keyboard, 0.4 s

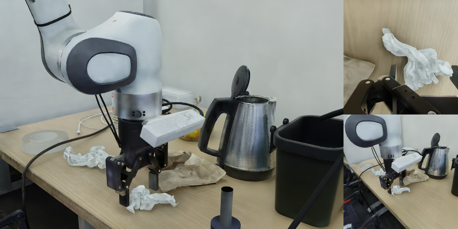R -63 355 624, 0 100 0, -64 0 -76, 76. Camera 384, 0 29 96, 100 0 0

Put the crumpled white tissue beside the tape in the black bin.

> f11
